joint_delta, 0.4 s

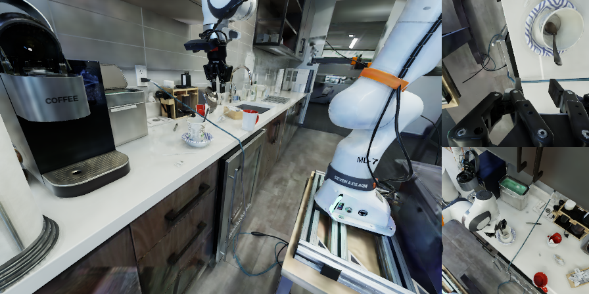R joints -44 -12 46 -117 0 108 104, 508 17 254, -5 -14 -99, 98 -21 -2, 42. Camera 103 649 334, 46 -79 -41, -84 -53 7

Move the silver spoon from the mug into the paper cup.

R500504502507499495502499
